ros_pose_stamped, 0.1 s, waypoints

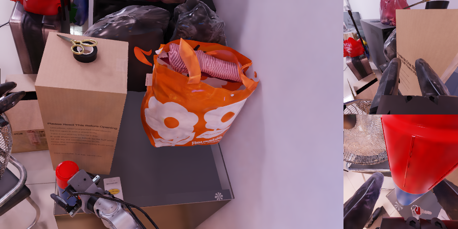R 312 47 132, 61 63 -48, 72 -70 0, 79. L 452 158 359, 76 -63 -15, -64 -77 2, 21. Camera 13 -2 919, 54 -28 -79, -14 -96 25
right_pose: {position: {x: 0.3125, y: 0.0471, z: 0.1325}, orientation: {x: -0.793, y: -0.335, z: -0.468, w: 0.200}}
right_gripper: {position: 0.0785}
left_pose: {position: {x: 0.4516, y: 0.1581, z: 0.3590}, orientation: {x: 0.716, y: -0.252, z: 0.609, w: 0.228}}
left_gripper: {position: 0.0213}

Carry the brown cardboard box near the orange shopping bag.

right_pose: {position: {x: 0.3114, y: 0.0478, z: 0.1319}, orientation: {x: -0.794, y: -0.339, z: -0.463, w: 0.201}}
right_gripper: {position: 0.0792}
left_pose: {position: {x: 0.4513, y: 0.1578, z: 0.3589}, orientation: {x: 0.714, y: -0.253, z: 0.611, w: 0.229}}
left_gripper: {position: 0.0205}
